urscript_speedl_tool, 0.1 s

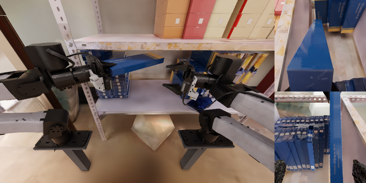R 129 181 377, -96 0 29, 0 -100 1, 84. L -91 141 372, 81 1 58, -5 100 5, 21. Camera 426, 0 57 82, 100 0 0

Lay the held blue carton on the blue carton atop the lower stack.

speedl(in_tool([0.000, 0.000, 0.000, 0.00, 0.00, 0.00]), a=5) # right
rq_move(26) # right
speedl(in_tool([-0.016, -0.027, -0.002, 0.03, -0.18, 0.06]), a=5) # left
rq_move(255) # left
